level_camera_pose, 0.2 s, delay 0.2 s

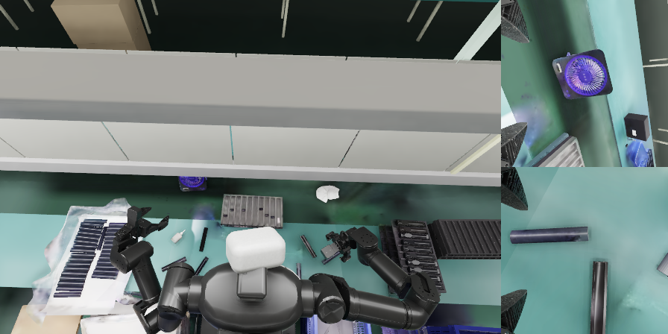R 440 1372 344, 0 100 5, -48 -4 87, 92. L -418 1196 478, 33 57 75, 91 1 -41, 92. Camera 1436, 1 85 52, 100 -1 0
R610843336500600505452496587092 L395799369533557575591501459092

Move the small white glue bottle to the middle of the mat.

R610846331500600500446500584092
